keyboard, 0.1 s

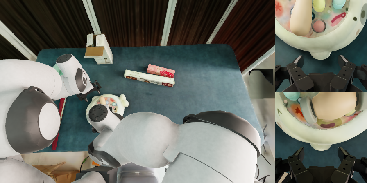R -185 837 134, -10 99 -2, 97 10 20, 73. L -291 835 339, 11 98 -14, -79 0 -61, 76. Camera 871, -2 92 40, 100 2 0

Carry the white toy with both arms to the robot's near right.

R> f2 w1 x40 L> d1 f2 s1 x40
